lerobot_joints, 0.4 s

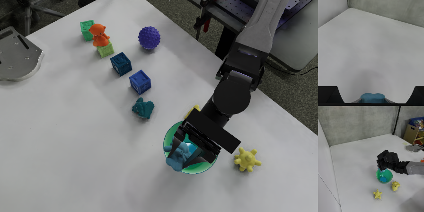R joints 21 154 122 5 12 -5, 660 208 145, 89 12 -44, 21 -96 17, 35. Camera 756 258 627, -29 -34 -89, -75 66 -1
{"j1.pos": 20.8, "j2.pos": 154.3, "j3.pos": 122.1, "j4.pos": 5.5, "j5.pos": 12.0, "j6.pos": -5.0, "grip.pos": 48}

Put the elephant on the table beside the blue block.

{"j1.pos": 19.3, "j2.pos": 151.1, "j3.pos": 120.3, "j4.pos": -0.7, "j5.pos": 9.8, "j6.pos": -10.5, "grip.pos": 40}
